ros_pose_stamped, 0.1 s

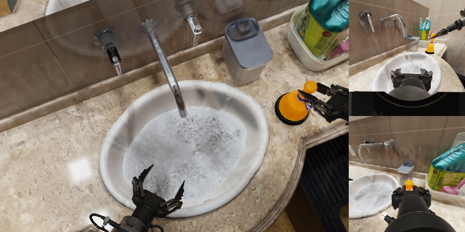R 390 -459 152, 79 30 -53, 35 -94 -1, 30. L 330 -57 88, 57 -67 -47, -77 -64 0, 89. Camera 167 -7 1178, 26 -11 -96, -38 -92 0
right_pose: {position: {x: 0.3898, y: -0.4588, z: 0.1525}, orientation: {x: -0.862, y: -0.155, z: -0.475, w: 0.089}}
right_gripper: {position: 0.0297}
left_pose: {position: {x: 0.3303, y: -0.0571, z: 0.0881}, orientation: {x: 0.778, y: -0.364, z: 0.465, w: 0.216}}
left_gripper: {position: 0.0891}

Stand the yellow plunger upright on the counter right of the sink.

right_pose: {position: {x: 0.3909, y: -0.4608, z: 0.1515}, orientation: {x: -0.861, y: -0.155, z: -0.476, w: 0.087}}
right_gripper: {position: 0.0000}
left_pose: {position: {x: 0.3302, y: -0.0573, z: 0.0883}, orientation: {x: 0.777, y: -0.364, z: 0.465, w: 0.216}}
left_gripper: {position: 0.0894}
